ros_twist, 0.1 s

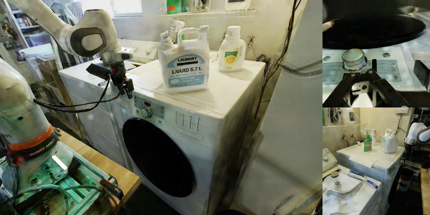R 365 -65 86, 12 -2 -99, 17 98 0, 60. Camera -62 -591 413, 67 52 -53, 57 -82 -8

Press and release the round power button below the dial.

finished: true
